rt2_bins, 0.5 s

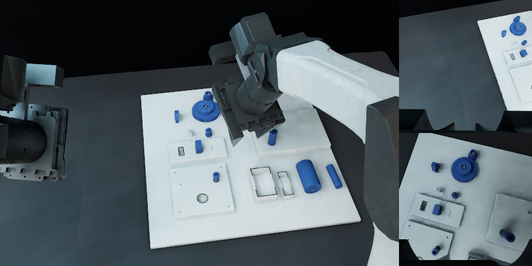R 379 -156 99, 43 14 -89, 25 -97 -3, 48. L 297 169 178, 59 -16 -79, -26 -97 0, 30. Camera -112 -3 708, 64 -9 -76, -15 -99 -2

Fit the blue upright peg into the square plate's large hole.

0 153 89 123 128 123 100 89 128 128 128 128 128 128 153
